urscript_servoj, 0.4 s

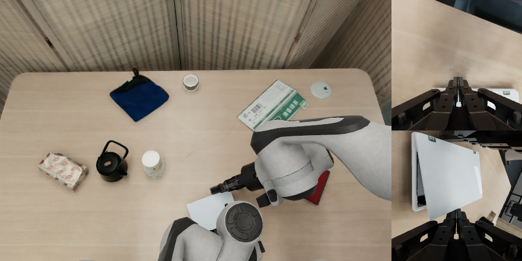R joints -64 25 70 -158 58 147 58, 307 -49 62, -15 76 -63, -38 54 75, 1. L joints 50 -19 -121 -156 -49 162 87, 200 -84 30, 6 -1 -100, -37 93 -3, 1. Camera 121 -3 880, 42 2 -91, 2 -100 -2
servoj([-1.1120, 0.4404, 1.2236, -2.7624, 1.0195, 2.5727, 1.0182]) # right
rq_move(251) # right
servoj([0.8710, -0.3376, -2.1155, -2.7175, -0.8479, 2.8243, 1.5170]) # left
rq_move(251) # left

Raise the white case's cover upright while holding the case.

servoj([-1.0273, 0.2878, 1.1567, -2.6943, 0.8119, 2.3206, 1.4515]) # right
rq_move(254) # right
servoj([0.8722, -0.3441, -2.1113, -2.7185, -0.8465, 2.8253, 1.5191]) # left
rq_move(255) # left
